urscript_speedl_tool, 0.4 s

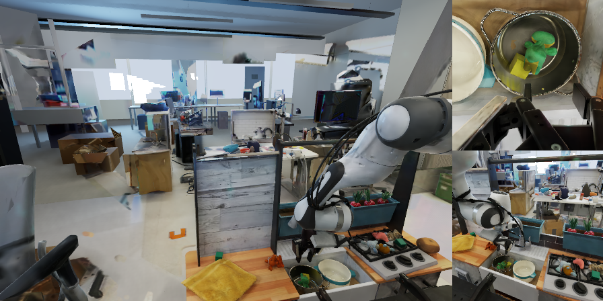R 321 676 701, -14 99 1, -97 -14 -21, 50. Camera 711, 0 28 96, 100 0 0

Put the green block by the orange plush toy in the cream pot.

speedl(in_tool([-0.040, 0.161, -0.055, 0.06, -0.17, 0.10]), a=5)
rq_move(130)
